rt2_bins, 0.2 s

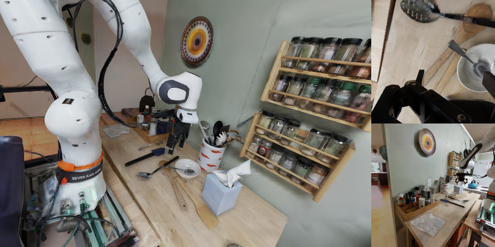R 336 -107 186, -6 -1 -100, 96 29 -6, 87. Camera -102 -513 568, 70 61 -37, 70 -68 20

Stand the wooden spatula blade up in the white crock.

0 129 113 112 128 126 108 2
